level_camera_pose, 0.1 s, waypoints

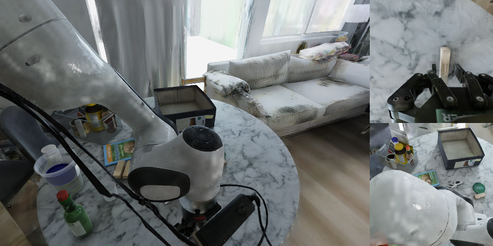R 31 542 249, 0 100 1, -77 0 -64, 42. Camera 570, 0 57 82, 100 -1 0
R508636312500600501423500436042

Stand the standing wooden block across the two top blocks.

R508638312500600500423500436042
